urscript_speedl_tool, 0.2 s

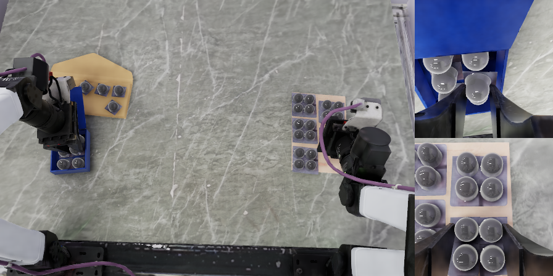R 323 807 298, 8 51 86, 100 0 -9, 50. L -305 795 253, 14 99 8, 98 -14 10, 23. Camera 833, 1 94 33, 100 -1 0

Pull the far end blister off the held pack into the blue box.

speedl(in_tool([0.000, 0.000, 0.000, 0.00, 0.00, 0.00]), a=5) # right
rq_move(67) # right
speedl(in_tool([0.002, 0.001, 0.002, 0.00, 0.00, 0.00]), a=5) # left
rq_move(206) # left
